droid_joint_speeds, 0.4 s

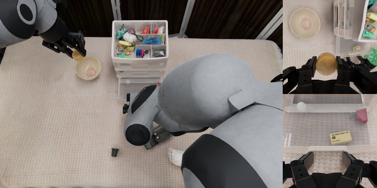R joints 14 16 12 -146 -120 159 100, 409 -46 27, 54 -3 -84, -6 -100 0, 55. L joints -26 -3 22 -124 -16 120 -37, 523 160 279, -1 -26 -97, -6 -96 26, 35. Camera 140 -47 839, 37 -1 -93, -5 -100 -1

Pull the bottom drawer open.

[0.03, -0.04, 0.03, -0.07, 0.07, -0.02, 0.00, 0.36, 0.00, 0.00, 0.00, 0.00, 0.00, 0.00, 0.00, 1.00]
